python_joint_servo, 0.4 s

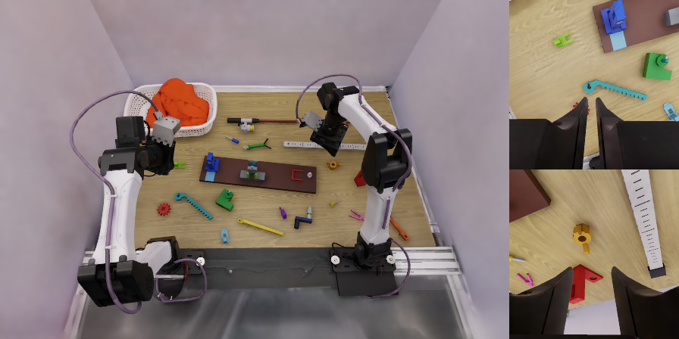R joints 13 119 102 -72 2 -48, 376 -250 96, 2 -2 -100, 88 -48 3, 43. L joints 6 60 64 -57 18 23, 250 293 211, 59 -25 -77, -40 -92 0, 10. Camera -183 49 938, 49 -1 -87, -1 -100 1
right.servo_j([0.225, 2.068, 1.779, -1.262, 0.034, -0.845])
right.gripper.move(0.043)
left.servo_j([0.101, 1.051, 1.110, -0.990, 0.320, 0.401])
left.gripper.move(0.010)

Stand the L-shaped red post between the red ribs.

right.servo_j([0.093, 1.958, 1.655, -1.117, -0.032, -0.584])
right.gripper.move(0.044)
